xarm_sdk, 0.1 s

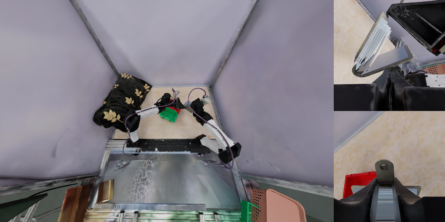R 311 -244 268, 91 -23 -34, -38 -80 -46, 20. L 276 -156 250, 15 -97 -19, -59 -24 77, 0. Camera -165 -26 972, 49 3 -87, 0 -100 -4
right.set_servo_cartesian([310.6, -244.1, 268.5, -126.4, -54.8, -73.0])
right.set_gripper_position(200)
left.set_servo_cartesian([276.0, -155.7, 249.8, 104.0, -37.1, 0.0])
left.set_gripper_position(0)

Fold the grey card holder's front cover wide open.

right.set_servo_cartesian([322.4, -237.0, 263.0, -134.1, -48.0, -61.4])
right.set_gripper_position(0)
left.set_servo_cartesian([275.5, -162.3, 254.7, 108.4, -29.6, 1.8])
